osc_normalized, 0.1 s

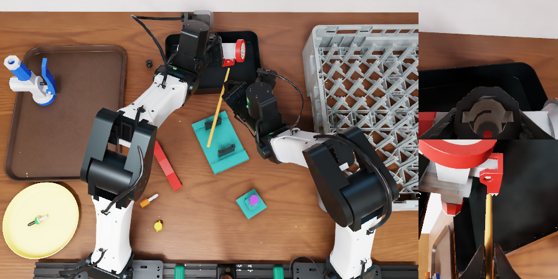R 470 -4 80, 79 44 -42, -17 -51 -85, 5. L 573 38 124, 78 -31 -54, -18 -94 28, 36. Camera 29 38 898, 34 1 -94, 1 -100 0

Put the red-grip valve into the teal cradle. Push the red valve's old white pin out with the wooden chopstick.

[-0.003, -0.003, 0.000, 0.000, 0.000, 0.000, 1.00, 0.001, 0.000, 0.002, 0.000, 0.000, 0.000, 1.00]
